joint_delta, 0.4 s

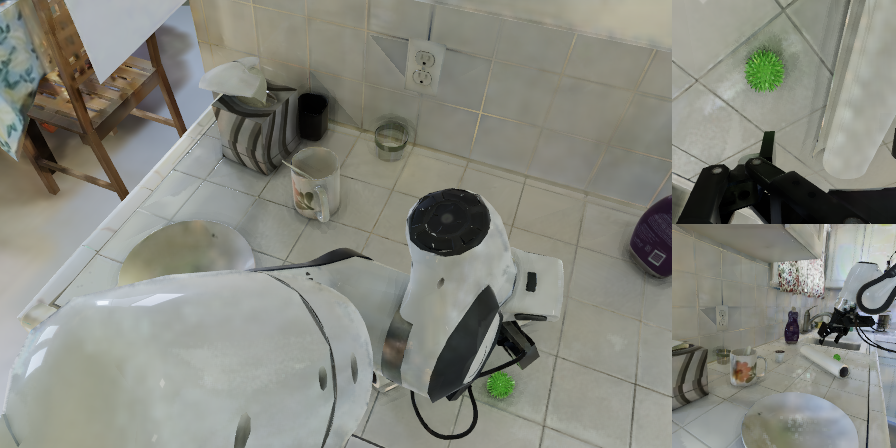R joints -11 8 -12 -129 -13 160 28, 585 -249 90, 32 -25 -91, 61 79 0, 84. Camera 160 -187 760, 59 23 -77, 36 -93 0

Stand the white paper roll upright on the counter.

R562511481519371503697503
